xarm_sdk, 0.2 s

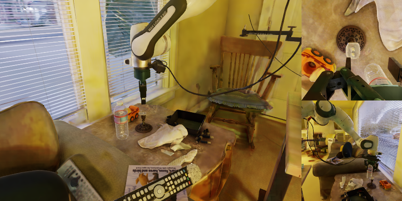R 711 114 176, -1 0 -100, -62 78 1, 64. Camera 203 788 544, 52 -75 -40, -83 -56 -1
arm.set_servo_cartesian([710.6, 114.1, 175.6, 179.4, -0.5, -141.6])
arm.set_gripper_position(619)

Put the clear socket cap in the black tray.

arm.set_servo_cartesian([732.2, 101.2, 154.1, 180.0, 0.0, -142.3])
arm.set_gripper_position(616)
